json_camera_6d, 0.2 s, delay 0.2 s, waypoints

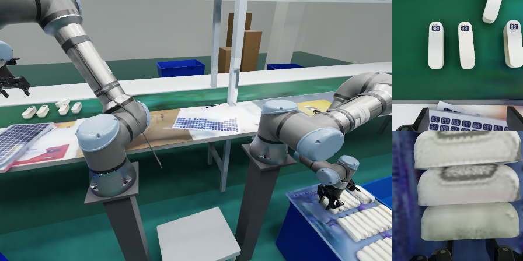R 703 408 1024, -1 85 52, 28 50 -82, 41. L -895 -173 941, -8 65 75, 97 -13 21, 88. Camera 511, 0 -85 -53
{"right": {"position": [0.703, 0.408, 1.024], "rotation": [0.960, -0.138, 0.245, 0.281, 0.502, -0.818], "gripper": 0.041}, "left": {"position": [-0.895, -0.173, 0.941], "rotation": [-0.241, -0.745, 0.622, 0.968, -0.135, 0.214], "gripper": 0.088}}

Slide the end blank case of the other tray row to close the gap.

{"right": {"position": [0.732, 0.403, 1.031], "rotation": [0.960, -0.142, 0.242, 0.280, 0.506, -0.816], "gripper": 0.041}, "left": {"position": [-0.895, -0.173, 0.941], "rotation": [-0.241, -0.746, 0.621, 0.967, -0.132, 0.216], "gripper": 0.088}}
